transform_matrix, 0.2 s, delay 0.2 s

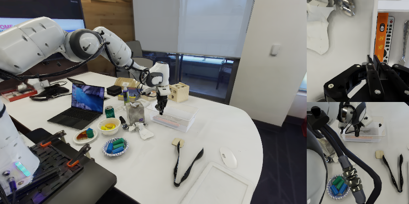R 725 -193 112, 2 3 -100, 100 -3 2, 8. Camera -49 -614 642, 76 47 -45, 52 -85 -2
matrix: 0.031 0.999 0.019 0.725 0.999 -0.031 0.025 -0.193 0.026 0.019 -0.999 0.112; gripper: 0.008

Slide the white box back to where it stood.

matrix: -0.005 1.000 -0.006 0.725 1.000 0.005 0.002 -0.201 0.002 -0.006 -1.000 0.111; gripper: 0.000
